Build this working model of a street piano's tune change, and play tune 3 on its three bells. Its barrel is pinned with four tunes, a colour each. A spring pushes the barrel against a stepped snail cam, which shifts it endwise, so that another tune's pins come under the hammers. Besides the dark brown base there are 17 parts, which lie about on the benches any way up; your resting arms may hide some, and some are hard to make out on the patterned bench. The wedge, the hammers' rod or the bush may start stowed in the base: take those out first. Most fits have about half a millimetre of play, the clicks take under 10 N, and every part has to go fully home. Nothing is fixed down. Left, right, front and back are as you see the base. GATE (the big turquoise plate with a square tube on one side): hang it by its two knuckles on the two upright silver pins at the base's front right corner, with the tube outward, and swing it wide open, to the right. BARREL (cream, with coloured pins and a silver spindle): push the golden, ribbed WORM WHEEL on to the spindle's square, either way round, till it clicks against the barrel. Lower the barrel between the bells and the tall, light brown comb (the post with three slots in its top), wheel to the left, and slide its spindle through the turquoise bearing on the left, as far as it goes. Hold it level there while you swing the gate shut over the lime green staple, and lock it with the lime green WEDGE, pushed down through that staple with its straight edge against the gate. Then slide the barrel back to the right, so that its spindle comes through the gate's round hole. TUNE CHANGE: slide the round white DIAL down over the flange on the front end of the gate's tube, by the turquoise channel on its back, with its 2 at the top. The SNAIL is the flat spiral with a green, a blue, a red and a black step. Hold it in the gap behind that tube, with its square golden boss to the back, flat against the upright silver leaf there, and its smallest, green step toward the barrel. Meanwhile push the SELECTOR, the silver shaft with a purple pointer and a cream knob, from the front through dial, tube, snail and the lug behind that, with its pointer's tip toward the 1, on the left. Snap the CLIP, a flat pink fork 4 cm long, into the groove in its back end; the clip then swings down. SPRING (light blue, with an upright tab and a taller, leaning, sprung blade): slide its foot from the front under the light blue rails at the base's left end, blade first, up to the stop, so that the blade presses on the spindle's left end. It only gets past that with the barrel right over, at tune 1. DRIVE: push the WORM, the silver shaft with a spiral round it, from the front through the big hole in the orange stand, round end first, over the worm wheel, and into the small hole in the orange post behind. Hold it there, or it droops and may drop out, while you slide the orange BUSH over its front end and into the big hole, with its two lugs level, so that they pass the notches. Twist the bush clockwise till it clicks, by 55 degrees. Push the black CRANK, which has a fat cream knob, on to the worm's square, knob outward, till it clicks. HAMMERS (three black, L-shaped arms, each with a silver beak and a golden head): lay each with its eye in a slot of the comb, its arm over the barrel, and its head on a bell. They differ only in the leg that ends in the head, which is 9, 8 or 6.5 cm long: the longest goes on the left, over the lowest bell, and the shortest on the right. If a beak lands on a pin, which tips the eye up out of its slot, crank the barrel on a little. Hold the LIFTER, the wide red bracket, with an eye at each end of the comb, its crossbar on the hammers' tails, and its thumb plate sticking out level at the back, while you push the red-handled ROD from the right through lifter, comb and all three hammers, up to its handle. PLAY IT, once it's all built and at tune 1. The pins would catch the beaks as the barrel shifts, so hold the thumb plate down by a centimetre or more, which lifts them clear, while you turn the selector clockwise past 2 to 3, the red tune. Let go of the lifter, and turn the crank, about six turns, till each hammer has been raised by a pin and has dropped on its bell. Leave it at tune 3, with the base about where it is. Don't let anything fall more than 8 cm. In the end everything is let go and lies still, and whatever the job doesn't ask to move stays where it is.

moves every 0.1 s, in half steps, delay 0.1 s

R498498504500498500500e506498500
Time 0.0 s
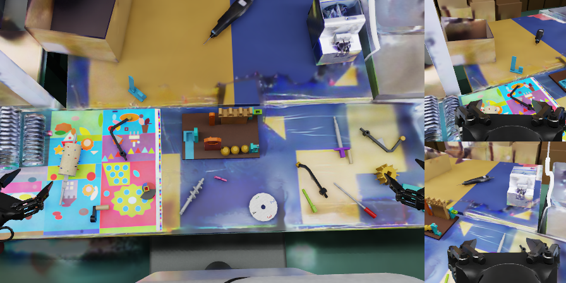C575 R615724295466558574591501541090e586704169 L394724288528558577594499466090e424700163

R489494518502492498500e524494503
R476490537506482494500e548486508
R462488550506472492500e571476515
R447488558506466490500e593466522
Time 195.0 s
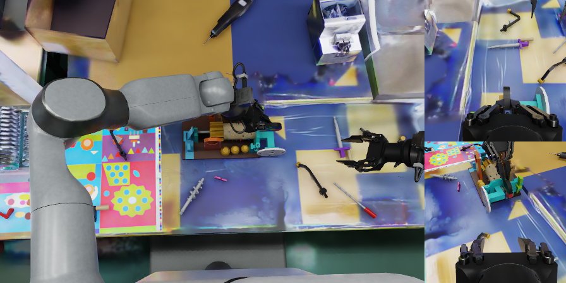C575 R588750310437575520531500595062e647636222 L544760329561579502503500400012e436647298

L502514498
L500516498
L500516498
L502514498
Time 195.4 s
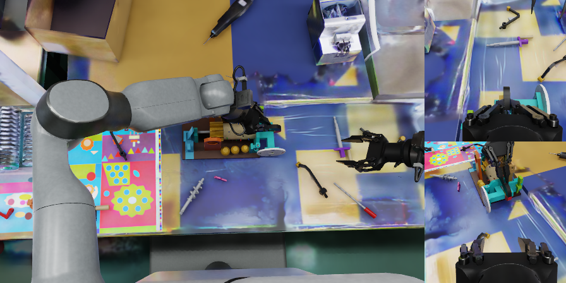C575 R588750310437575520531500595062e647636222 L544763329561579502503500400012e437649297

L502508498
L498504500
L494504500
L490504500
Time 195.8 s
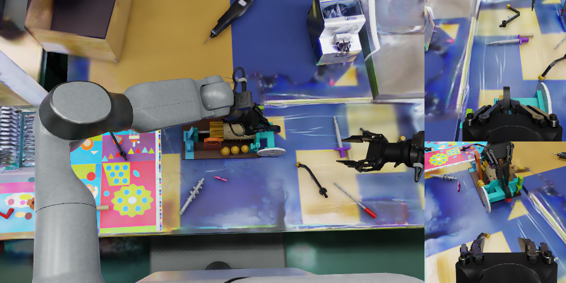C575 R588750310437575520531500595062e647636222 L544764329561579502503500400012e438650297

L488504499
L492502500e504490502
L496502500e506490502
hold
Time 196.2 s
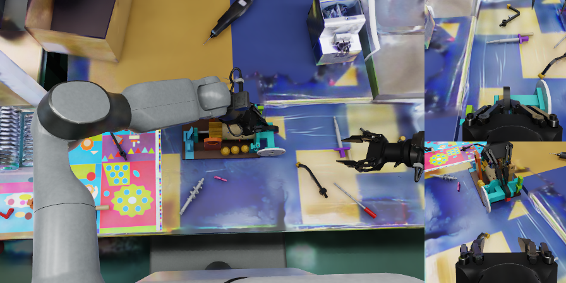C575 R588750310437575520531500595062e647636222 L543765329562579502503500400012e437649297

hold
hold
R506508502492514498461
R514518503486528495461
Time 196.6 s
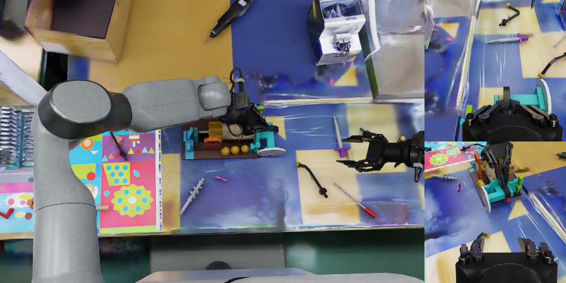C575 R588751310438575521533501594057e647636221 L543765329562579502503500400012e437649297

R514520501486532493472
R516522499484532493490
R512520499484532495500
R514522501484532493500
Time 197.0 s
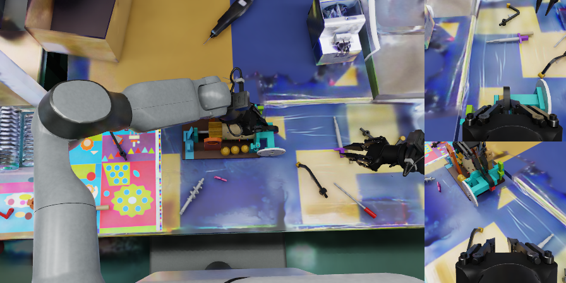C575 R592755311447581526555509583024e647636220 L543765329562579502503500400012e438649298

R514522499484532493500
R512520501486530495500
R512522501484530495500
R510524500484532493500
